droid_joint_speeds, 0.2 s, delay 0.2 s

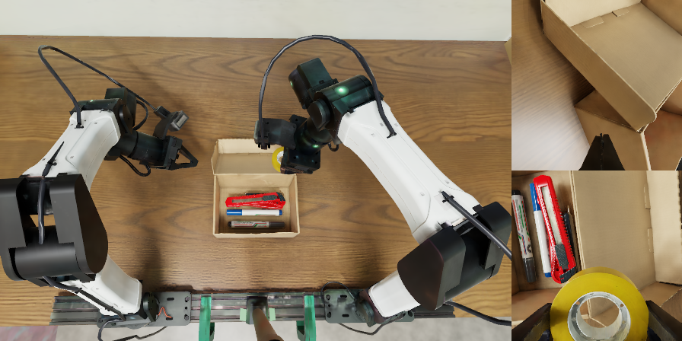R joints 24 102 90 -71 -17 -59, 305 -59 163, -2 31 -95, 99 -11 -5, 54. L joints 4 106 72 -62 48 25, 317 151 108, -2 -74 -68, -29 -64 71, 0. Camera 60 29 788, 33 -4 -94, -1 -100 3

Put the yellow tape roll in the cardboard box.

[0.36, -0.20, -0.30, 0.18, 0.04, 0.22, 0.86, 0.00, 0.01, -0.41, 0.80, 0.11, -0.63, 1.00]
